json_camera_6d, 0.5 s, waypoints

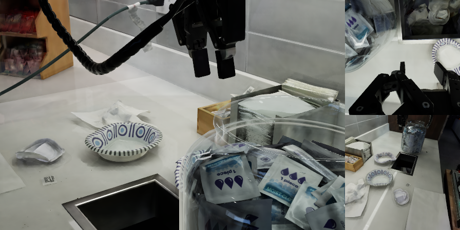R 54 -58 597, 17 96 21, -47 -11 87, 54. Camera 406, 0 -93 -36
{"arm": {"position": [0.054, -0.058, 0.597], "rotation": [-0.863, 0.251, -0.438, -0.475, -0.110, 0.873], "gripper": 0.054}}

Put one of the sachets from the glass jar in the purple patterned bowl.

{"arm": {"position": [0.092, -0.056, 0.448], "rotation": [-0.723, 0.410, -0.556, -0.663, -0.186, 0.725], "gripper": 0.054}}
